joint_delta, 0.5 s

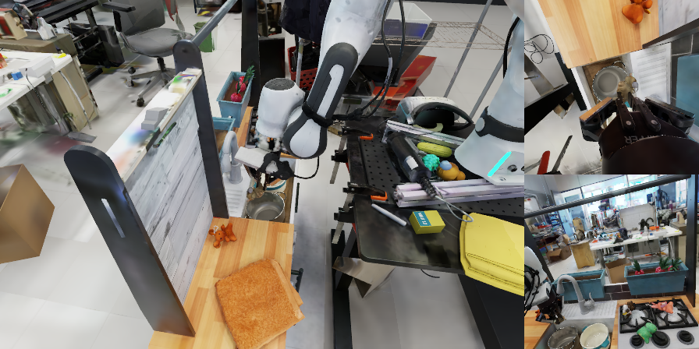R joints 9 52 -2 -113 10 172 99, 594 64 167, 12 3 -99, 97 -19 11, 19. Camera 477 712 826, 13 -72 -68, -98 -18 1

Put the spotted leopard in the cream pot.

R391481502487469466376481
